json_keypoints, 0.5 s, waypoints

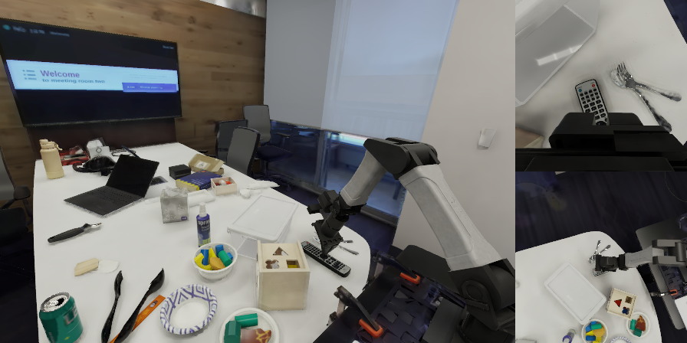R 419 -163 36, 42 -16 -89, -36 -93 -1, 0. Camera 45 503 609, 71 -62 -34, -65 -76 3
{"arm": {"points": [367.9, -143.9, 143.0, 422.6, -153.6, 36.1, 415.3, -172.3, 35.9]}}

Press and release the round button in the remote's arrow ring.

{"arm": {"points": [355.6, -139.5, 206.8, 418.9, -125.4, 99.9, 393.5, -190.8, 99.3]}}
